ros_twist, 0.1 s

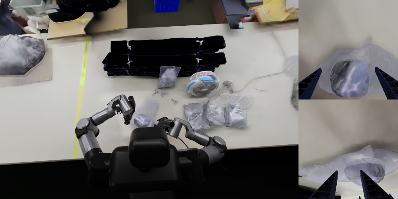R 294 -92 82, 29 33 -90, -74 68 1, 43. L 356 102 97, 0 -1 -100, 93 -38 0, 103. Camera 20 -28 1292, 37 -2 -93, -6 -100 -1

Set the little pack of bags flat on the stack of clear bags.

right_twist: {linear: {x: 0.071, y: -0.160, z: 0.106}, angular: {x: -0.30, y: 0.20, z: 0.59}}
right_gripper: {position: 0.085}
left_twist: {linear: {x: 0.044, y: 0.166, z: 0.101}, angular: {x: 0.00, y: 0.00, z: 0.00}}
left_gripper: {position: 0.103}
